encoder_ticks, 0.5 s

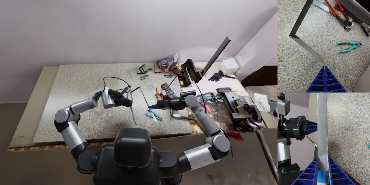R joints -66 -90 47 -100 -156 64 -85, 363 -120 211, 8 89 -44, 21 -45 -87, 22. L joints -89 64 -53 -109 95 70 48, 412 24 151, 29 -48 -83, -52 -81 29, 3. Camera 18 -48 1046, 48 2 -87, 5 -100 1
1302,1029,2584,914,278,2775,1078,22,1038,2779,1441,809,3129,2842,2598,3

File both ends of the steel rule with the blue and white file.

1246,1171,2573,1037,379,2812,1141,0,1038,2779,1441,809,3129,2842,2598,0
